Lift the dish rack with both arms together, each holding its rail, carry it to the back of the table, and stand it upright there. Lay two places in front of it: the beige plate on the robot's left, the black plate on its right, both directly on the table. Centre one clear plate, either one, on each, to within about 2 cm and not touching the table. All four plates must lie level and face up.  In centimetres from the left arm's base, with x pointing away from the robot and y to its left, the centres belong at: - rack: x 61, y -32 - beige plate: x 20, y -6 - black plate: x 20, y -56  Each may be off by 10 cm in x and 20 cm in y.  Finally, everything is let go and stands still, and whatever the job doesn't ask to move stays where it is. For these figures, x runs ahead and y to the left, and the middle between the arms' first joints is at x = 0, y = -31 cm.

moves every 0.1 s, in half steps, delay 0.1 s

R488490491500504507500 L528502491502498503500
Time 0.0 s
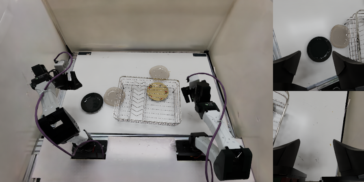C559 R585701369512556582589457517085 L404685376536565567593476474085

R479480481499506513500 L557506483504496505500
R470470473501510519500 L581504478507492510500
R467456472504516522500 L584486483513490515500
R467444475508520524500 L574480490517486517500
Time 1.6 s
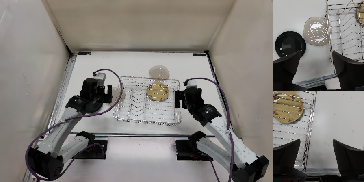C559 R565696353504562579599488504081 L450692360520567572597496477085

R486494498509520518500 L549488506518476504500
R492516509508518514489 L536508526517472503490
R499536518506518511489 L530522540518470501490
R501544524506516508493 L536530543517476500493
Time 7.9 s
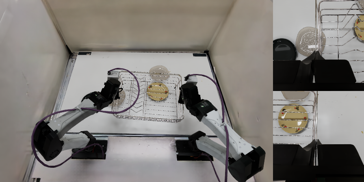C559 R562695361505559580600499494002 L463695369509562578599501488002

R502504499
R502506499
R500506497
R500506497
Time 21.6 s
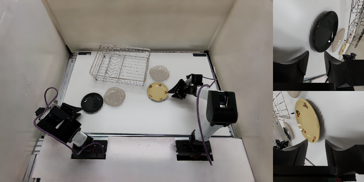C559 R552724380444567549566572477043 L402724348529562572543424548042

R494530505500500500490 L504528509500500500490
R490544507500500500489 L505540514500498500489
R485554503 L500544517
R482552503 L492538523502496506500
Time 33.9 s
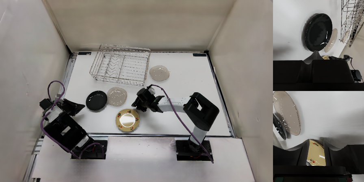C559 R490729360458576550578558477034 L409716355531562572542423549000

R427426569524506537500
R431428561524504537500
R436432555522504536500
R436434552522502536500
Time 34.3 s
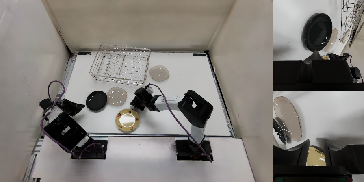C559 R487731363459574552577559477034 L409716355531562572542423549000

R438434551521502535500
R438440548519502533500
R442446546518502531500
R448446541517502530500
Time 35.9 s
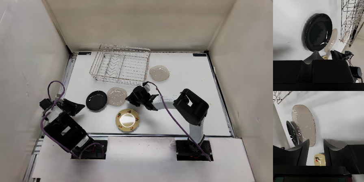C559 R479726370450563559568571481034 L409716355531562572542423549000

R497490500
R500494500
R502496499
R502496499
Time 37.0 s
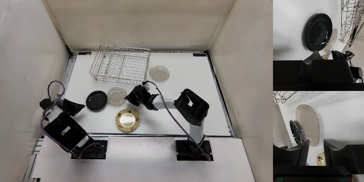C559 R479724370448562559566573482034 L409716355531562572542423549000

R503504498
R503506498
R500522500
R498538504
R493550508500500497495
R490564507500500497495
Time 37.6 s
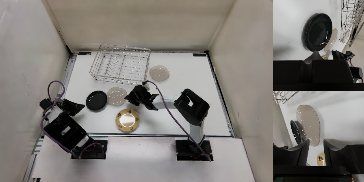C559 R478725371448561560566573483032 L409716355531562572542423549000

R488574507
R485568506
R479550508
R474540509
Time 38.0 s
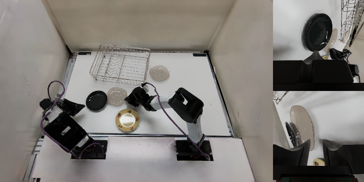C559 R476731372448561560565573482029 L409716355531562572542423549000

R479540505
R482540503498500494500
R486542498497500492500
R485544496497500492500
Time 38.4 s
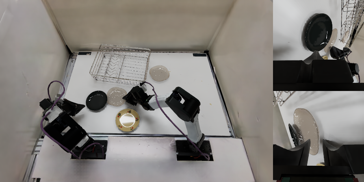C559 R473731374447559561564575483029 L409716355531562572542423549000

R491548494496500491483
R497554492496500491483
R501554492496502491476
R500546493497502492487
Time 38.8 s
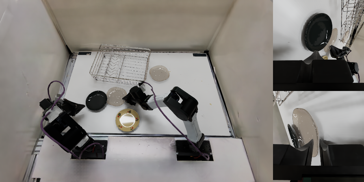C559 R472733374447560560564575483006 L409716355531562572542423549000

R500538493498500491494
R500530493498500491500
R501518492498500491500
R504506492498500491500
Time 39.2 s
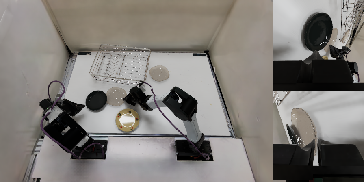C559 R472733374447560560564574482005 L409716355531562572542423549000

R516506488497500492497
R530504483498500494497
R545500480500500493497
R552494476
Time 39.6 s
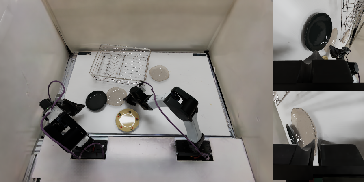C559 R474733373448562559566573482005 L409716355531562572542423549000

R550470480
R543446488
R533420488
R527408485
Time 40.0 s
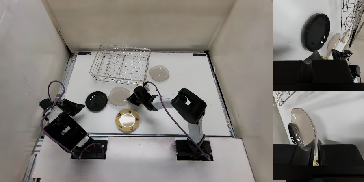C559 R480723372448560561565574482005 L409716355531562572542423549000

R523446483498496494497
R515482487496496491497
R507510492496496491497
R505518496497496492497
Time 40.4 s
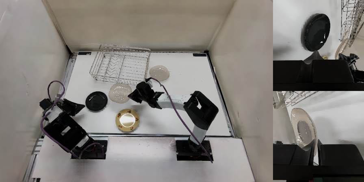C559 R482715370449561560565573481005 L409716355531562572542423549000

R500512500
R497508502
R497506502
R495506504
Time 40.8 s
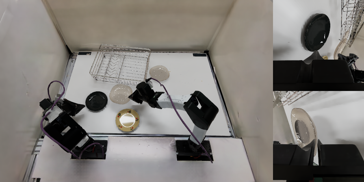C559 R483716369449562560566572482005 L409716355531562572542423549000

R497506502
R497506502
R498508501
R498504501
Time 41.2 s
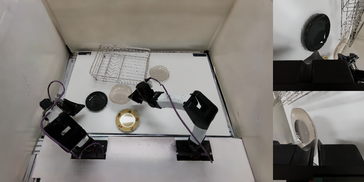C559 R483716370449562559567572482005 L409716355531562572542423549000

hold
hold
hold
R498496501
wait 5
R505498476 L499512486500498503533
R513498451 L500524473500498503533
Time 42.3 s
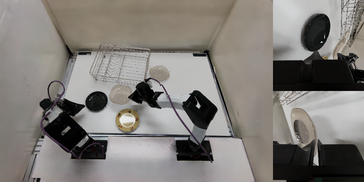C559 R482717370449562559567572482005 L409716355531562572542423549005

R523500423 L504536475500498503530
R533500403 L501538487
R534494401 L498534501503500508500
R536494407501508504497 L495524506503502508500
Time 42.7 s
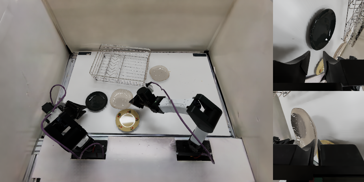C559 R485716358447562558568572485005 L411722351531563571540423550034

R541500410500510503497 L493514508503500508500
R544506411500510503497 L494504505
R542512419500510500497 L496504501
R542520429499512498497 L497502500
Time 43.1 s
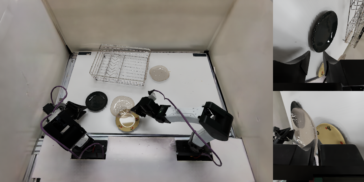C559 R487715343444560558566574486005 L410724352530563572542423549034

R540526443498512497497
R541530455499512496497
R539530466498512494497
R535532479499510496497
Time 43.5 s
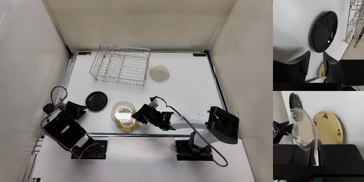C559 R489716335444560558565575486005 L410724352530562572542423549034

R531534487499510496497
R530540493501510494497
R526538491501508494497
R521538492499506496497
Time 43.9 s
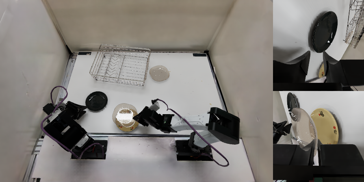C559 R490717334445559559564575485005 L410724352529563572542424549034

R524544492498506494497
R524546492498506494497
R524540492500506493497
R522532493500506493497
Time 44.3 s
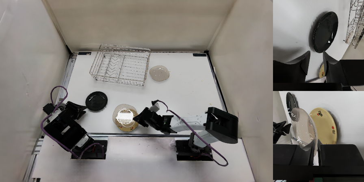C559 R491720333445559559564575484005 L409724352529563572543424549034

R521526495500506493497
R524526495500506493497
R524528495500506493497
R524528495500506493497
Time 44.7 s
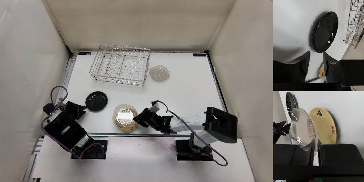C559 R491720333445559560564575484005 L409724352529563572543424549034

R522526496498504494497
R516518498499504496497
R508508501
hold
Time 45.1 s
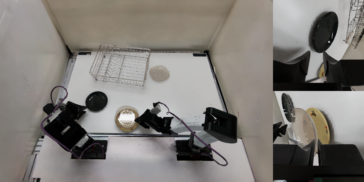C559 R493723333448560560566574483005 L409724352529563572543424549034

hold
hold
hold
R499508498
R500516497
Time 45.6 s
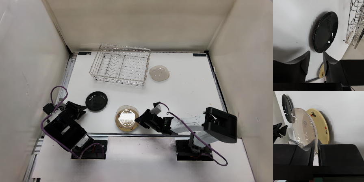C559 R493724333448560561565574483005 L409724352529563572543424549034

R500524497
R499524498
R496516501
R494506502
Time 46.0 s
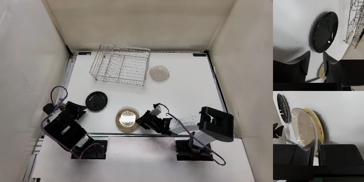C559 R494728332449562560567572482005 L409724352529563572543424549034

R493498500
R494494502
R494494502501500502514
R496496501500500500505
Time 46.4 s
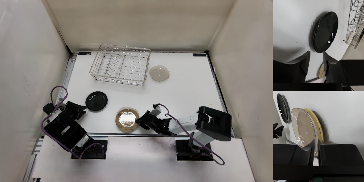C559 R494728333448561561566573483005 L409724352529563572543424549034

R496494501500500500506
R496494501
R497492500500498500508
R499490498500498500507
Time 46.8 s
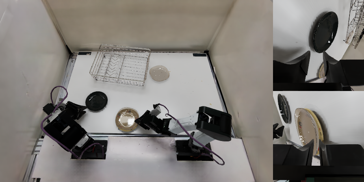C559 R494728333449560561566573482012 L409724352529563572543424549034

R505486496500498500508
R514486495
R527472490
R542460486
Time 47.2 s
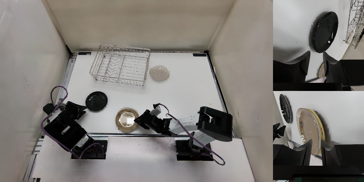C559 R494726333447559561564575483020 L409724352529563572543424549034

R554438500496498495514
R562424514497498492514
R569454536493498488510
R567484550491494484500
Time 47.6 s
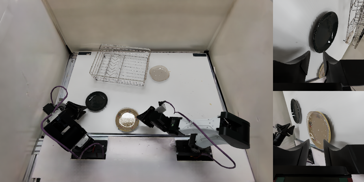C559 R501713336447555564559578482034 L409724352529563572543424549034

R559506556491488484500
R534510529491482487500
R526502528492478493500
R527498533495478496500
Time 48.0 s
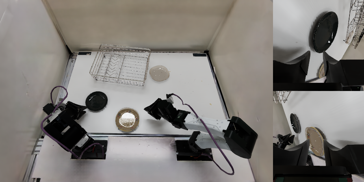C559 R511715346451560563563575477034 L409724352529563572543424549034

R535496551495480496500
R521490539497482500500
R513484538498478501500
R513478545501478504500
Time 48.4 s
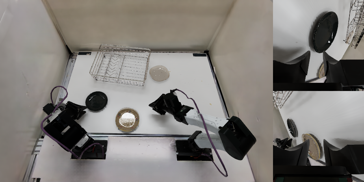C559 R519717353453564561564572474034 L409724352529563572543424549034

R523476562501480504500
R517476550502484503500
R512474546504480505500
R515474551504480505500
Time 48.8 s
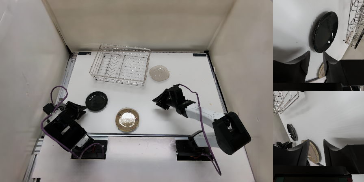C559 R524718362453565560564571473034 L409724352529563572543424549035

R527476567504482505500
R522478553504484505500
R517478547504480505500
R520478550504480505500
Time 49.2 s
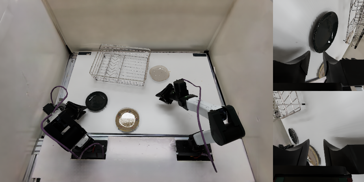C559 R531718372453565559564572472034 L409724352529563572543424549035

R529478566502482506500
R524482549501484504500
R522484543500482503500
R523484545498482504500
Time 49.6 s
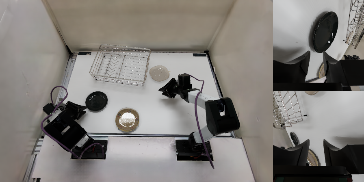C559 R536718382452565559564572473034 L409724352529563572543424549035

R535484561498484504500
R529484546498486504500
R527486540498484504500
R525484541496482505500
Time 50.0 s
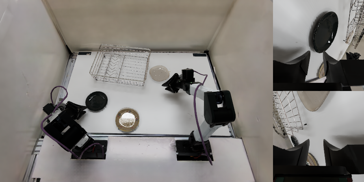C559 R543718391452566558564572472034 L409724352529563572543424549035

R537484560498484507500
R530486545499488506500
R528488539496486505500
R524486539496484505500
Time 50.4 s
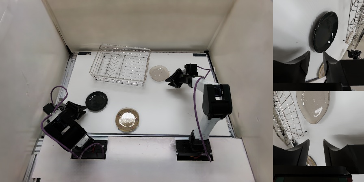C559 R549719400451566557564571472034 L409724352529563572543424549035

R535482561498484507500
R531484542498488507500
R529492533496488508500
R520496527495486506500
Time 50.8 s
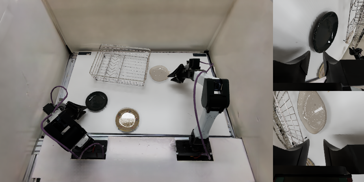C559 R555719411451567556564571472034 L409724352529563572543424549035

R518494539496486508500
R522496536498488507500
R517492520496488508500
R506496508499488508500
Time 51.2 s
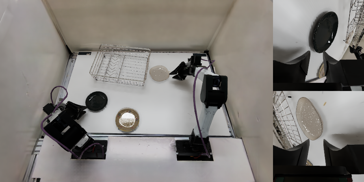C559 R559721417450568555564571471034 L409724352529563572543424549035

R497498502499488508500
R492500499499488508500
R491500502500488507500
R491498504503488508500
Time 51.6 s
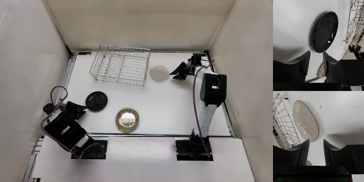C559 R560725418450569553564570470034 L409724352529563572543424549035

R492494506505488506500
R492492509506490508500
R490486510506490508500
R490482510508490507500
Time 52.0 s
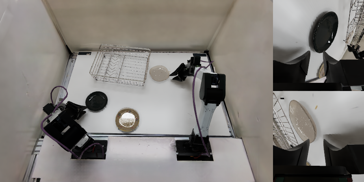C559 R560727418450569552564570469034 L409724352529563572543424549035

R490478507508490507500
R490474507508490507500
R492474506506490508500
R491476504506490508500
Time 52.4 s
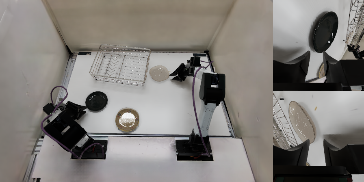C559 R559727418449569552564570470034 L409724352529563572543424549035

R492478503505490506500
R493490498502492506500
R498498494
R500504493
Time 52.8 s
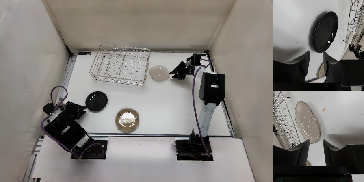C559 R558724419445565552563573476034 L409724352529563572543424549035

R502504493
R505502496
R504502499
hold
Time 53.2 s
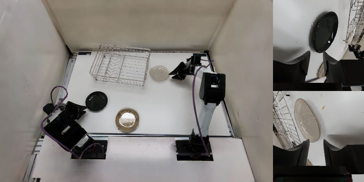C559 R558725419444565551563573475034 L409724352529563572543424549035

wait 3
R498514504 L502514506
R496528505 L504530512
R490540507499502498495 L505542516500500500494
R487546509502502499495 L501548519500500500494
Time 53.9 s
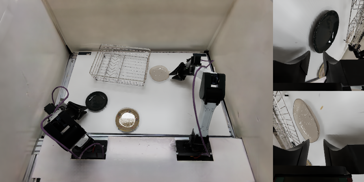C559 R558727419444566550563573474033 L412727352531563571541424550034

R483544510 L495542524502498503495
R481542511 L492536526505496506500
R474536509 L493528528504496509500
R472534506 L496528525503496510500
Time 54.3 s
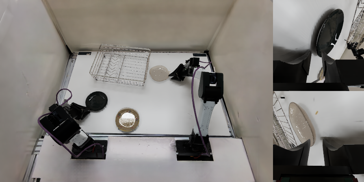C559 R557731421444564552563574476029 L414731355534560572539421547028

R472530503 L497528520497496510500
R474530502495504496500 L496528515494494509500
R477530499493504498500 L494530509492492509500
R477532499492504496500 L495532506490492510500
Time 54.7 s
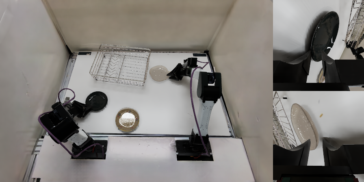C559 R554731423443563553563575478029 L416731359535558574540420544028

R482538499492504496483 L491536502489492508484
R485542496492504496483 L490542497487492509484
R489540496492504496476 L488540494489492508476
R492532496495504496488 L489534496492494509487
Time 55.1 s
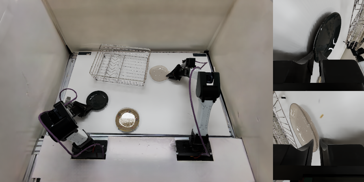C559 R553733423443564552562575477006 L416733360533559574540421546006

R492524496495504496494 L489524496492496509494
R494518495495504496500 L488518494492496509500
R495506494495504496500 L488508494492496509500
R497494492495504496500 L488498494490496510500
